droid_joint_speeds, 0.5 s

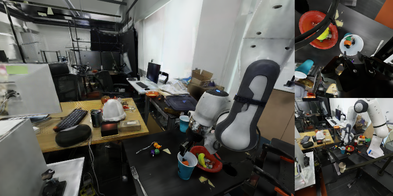R joints 30 35 -8 -144 6 189 17, 458 151 147, 21 -1 -98, 1 100 0, 48. Camera 247 601 602, 70 -61 -36, -65 -76 4

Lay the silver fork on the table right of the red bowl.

[-0.05, 0.25, -0.14, 0.82, 0.42, -0.98, 0.65, 0.55]
